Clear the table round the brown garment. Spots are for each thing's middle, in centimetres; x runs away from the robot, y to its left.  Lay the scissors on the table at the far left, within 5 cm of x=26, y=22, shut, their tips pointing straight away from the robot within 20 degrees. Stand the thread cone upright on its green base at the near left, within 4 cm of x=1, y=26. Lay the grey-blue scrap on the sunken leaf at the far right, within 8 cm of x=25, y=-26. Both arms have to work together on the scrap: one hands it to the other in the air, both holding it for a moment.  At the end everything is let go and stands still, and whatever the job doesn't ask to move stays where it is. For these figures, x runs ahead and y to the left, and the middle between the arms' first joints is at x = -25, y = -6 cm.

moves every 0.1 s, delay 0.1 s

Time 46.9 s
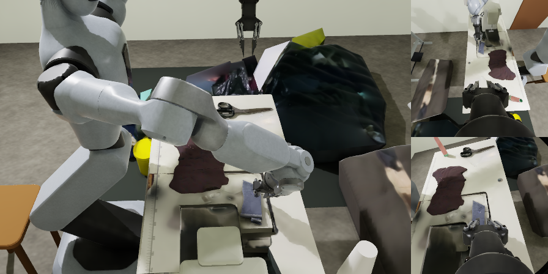C540 R541722437490589545599513496024e482600380 L537656541501590456400501499030e450570596

R505455486
R504456487
R503469490
R502481493
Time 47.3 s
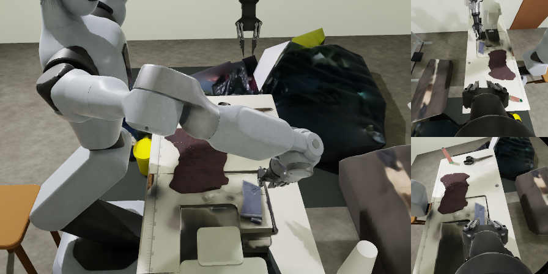C540 R542705432490589545599513496024e477592377 L537656541501590456400501499030e450570596

R500493495
R500497497
hold
hold
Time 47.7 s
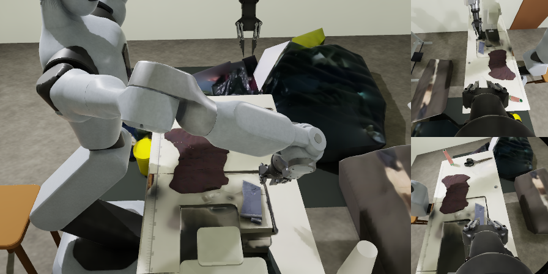C540 R543702431490589545599513496024e476590376 L537656541501590456400501499030e450570596

hold
hold
hold
hold
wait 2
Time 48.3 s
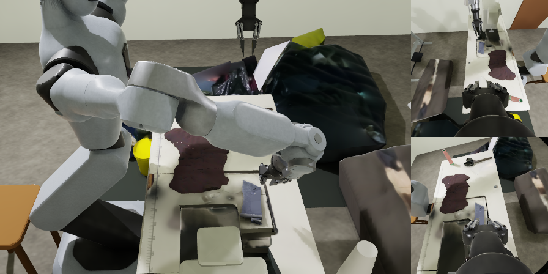C540 R543702430490589544599513496024e475590376 L537656541501590456400501499030e450570596

hold
hold
hold
hold
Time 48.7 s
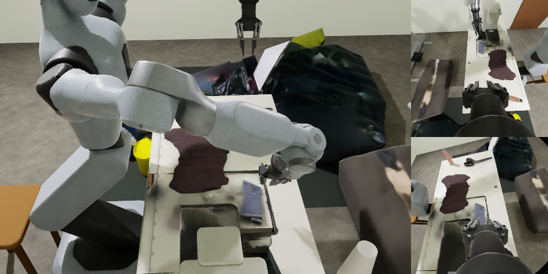C540 R543702430490589544599513496024e475590376 L537656541501590456400501499030e450570596

hold
hold
hold
hold
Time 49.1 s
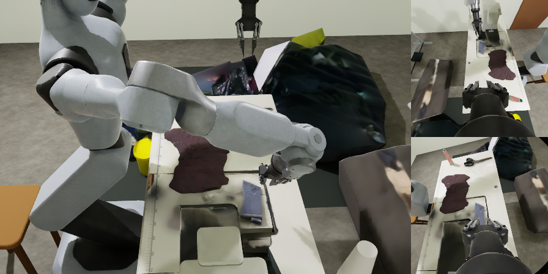C540 R543702430490589544599513496024e475590376 L537656541501590456400501499030e450570596

done
